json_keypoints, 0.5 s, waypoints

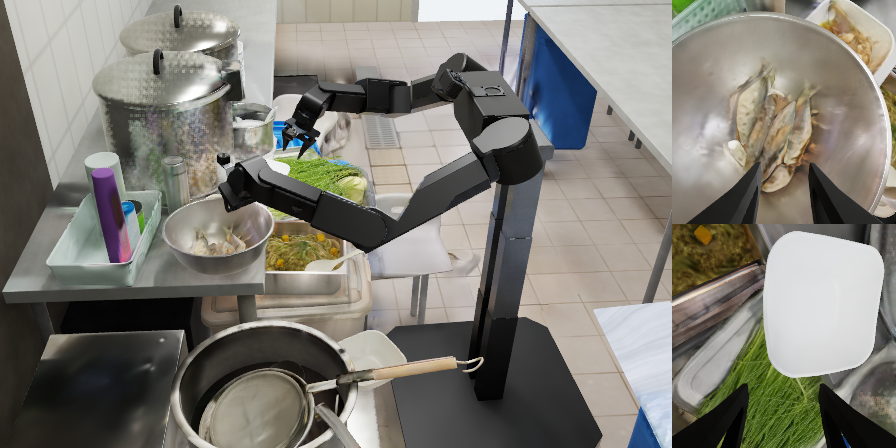R 471 -365 115, 40 0 -92, 80 -49 35, 49. L 641 32 185, 31 -44 -84, -82 -57 -1, 33. Camera 553 1565 1164, -9 -82 -56, -99 11 0
{"right": {"points": [423.0, -365.3, 225.0, 443.1, -347.8, 103.0, 498.6, -381.9, 127.0]}, "left": {"points": [604.1, 85.1, 285.6, 619.7, 17.4, 184.3, 663.0, 47.3, 184.7]}}

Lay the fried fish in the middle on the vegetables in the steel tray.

{"right": {"points": [422.9, -366.1, 225.6, 443.1, -348.8, 103.5, 498.5, -382.9, 127.6]}, "left": {"points": [623.9, 74.2, 164.4, 658.7, 14.0, 63.1, 702.2, 41.0, 75.7]}}
